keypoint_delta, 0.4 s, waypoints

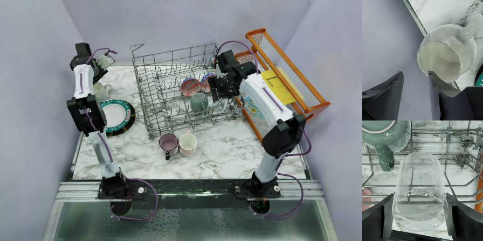R 187 735 533, -11 91 41, 96 -1 28, 63. L -458 801 703, -19 81 55, 71 50 -49, 35. Camera 948, 1 87 49, 100 -1 0

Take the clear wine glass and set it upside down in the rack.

R502494497537497517458499492 L498506498501506489495504495
